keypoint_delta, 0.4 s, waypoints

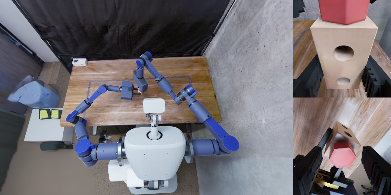R -62 929 473, -5 99 -11, 51 -7 -86, 38. L -72 983 472, 96 26 -2, -2 0 -100, 29. Camera 1186, -1 92 39, 100 1 0

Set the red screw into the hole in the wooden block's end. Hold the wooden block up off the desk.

R493498486494497504525506546 L502501499499500514499500485
